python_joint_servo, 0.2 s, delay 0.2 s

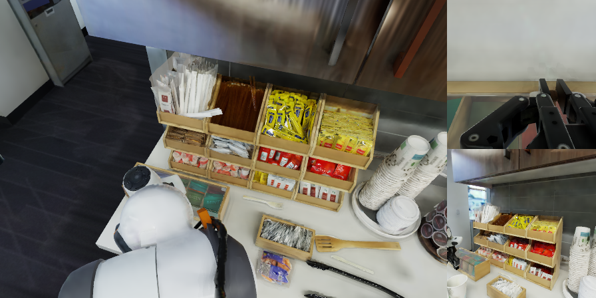R joints 32 26 3 -124 -28 160 57, 501 350 42, 24 2 -97, -5 100 0, 16. Camera 128 22 947, 60 22 -77, 35 -94 1
arm.servo_j([0.556, 0.452, 0.046, -2.165, -0.494, 2.798, 0.988])
arm.gripper.move(0.016)

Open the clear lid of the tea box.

arm.servo_j([0.603, 0.362, 0.012, -2.234, -0.564, 2.806, 1.070])
arm.gripper.move(0.000)
